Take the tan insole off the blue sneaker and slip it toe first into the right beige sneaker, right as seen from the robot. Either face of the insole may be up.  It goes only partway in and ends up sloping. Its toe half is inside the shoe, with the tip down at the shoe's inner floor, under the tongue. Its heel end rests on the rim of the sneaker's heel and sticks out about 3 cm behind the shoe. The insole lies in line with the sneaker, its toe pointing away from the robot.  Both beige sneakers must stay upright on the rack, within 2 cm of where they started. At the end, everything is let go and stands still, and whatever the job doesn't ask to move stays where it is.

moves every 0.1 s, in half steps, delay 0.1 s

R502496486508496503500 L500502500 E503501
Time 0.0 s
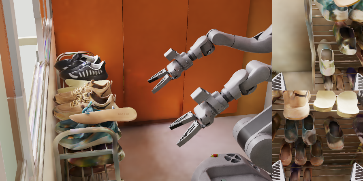C524 R517691685421561498491492599118e668636689 L535697565424564490486500599119e683636573 E500533

R506492473513490506500
R511484451527480512490
R515478435538474517490
R517474422544470520486
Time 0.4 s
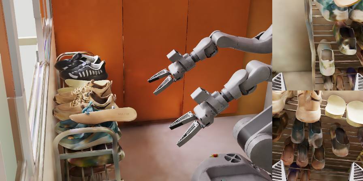C524 R519688673417555497480474594108e672637692 L535697565424564490486500599119e683636573 E500533

R517472418546468520492
R518468416547468523486
R513466417547468523491
R511464417547468523486
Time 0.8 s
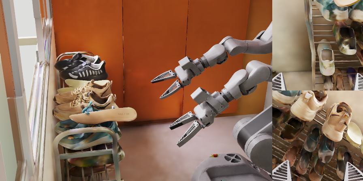C524 R524683655411545494467445577092e675638697 L535697565424564490486500599119e683636573 E500533

R509462418547468523492
R509464418547468523486
R507462418547466525491
R505462418549466525486
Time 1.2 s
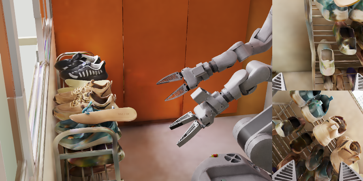C524 R529675632407533482463416540070e670638703 L535697565424564490486500599119e683636573 E500533

R505462418549468523492
R500460423543472522488
R497460431539474522493
R497466445532480516492
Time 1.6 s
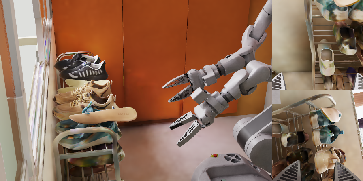C524 R533671616408527472470405507056e661635706 L535697565424564490486500599119e683636573 E500533

R494470457524484513500
R492476473515490510500
R494484485509494507500
R497492494506498503500
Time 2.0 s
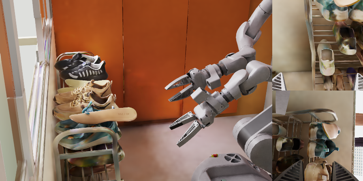C524 R533666607409525466478403489050e653633706 L535697565424564490486500599119e683636573 E500533

R496498499
R496496501
R498498502
hold
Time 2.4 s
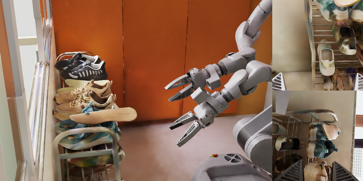C524 R533666607409525466478403488050e652632705 L534697565424564490486500599119e683636573 E500533

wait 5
B504503501
B507506501
B511509500
B514512500
B515514500
B516514500
B516515500
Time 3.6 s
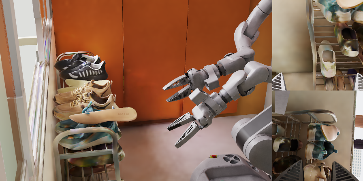C524 R530666604409525466478403488050e650632703 L532697562424564490486500599119e680636571 E500533

B516515500
B516515500
B517515500
B517515500
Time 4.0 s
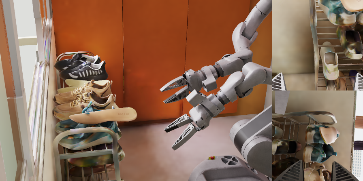C524 R527666601409525466478403488050e646632699 L528697558424564490486500599119e677636567 E500533

B517515500
B516515500
B516514500
B516514500
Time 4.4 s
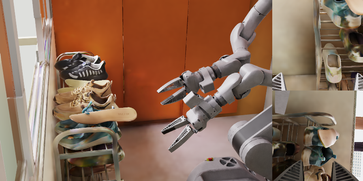C524 R523666597409525466478403488050e643632696 L525697555424564490486500599119e674636564 E500533

B516514500
B516515500
B516515500
B516515500
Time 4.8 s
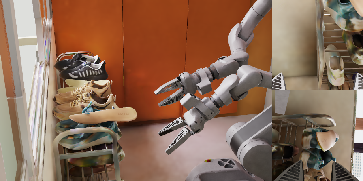C524 R521666594409525466478403488050e640632693 L522697552424564490486500599119e671636561 E500533

B517515500
B517515500
B517515500
B517515500
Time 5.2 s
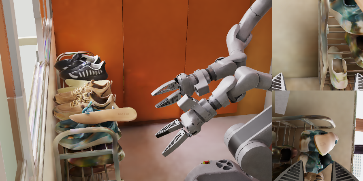C524 R517666590409525466478403488050e636632689 L519697548424564490486500599119e667636557 E500533

B516515500
B516514500
B516514500
B516514500
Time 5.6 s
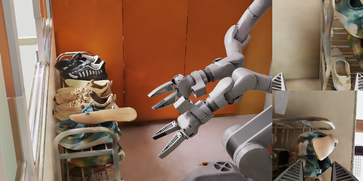C524 R514666587409525466478403488050e633632685 L515697544424564490486500599119e664636553 E500533

B516515500
B513512500
B509509500
B505506500
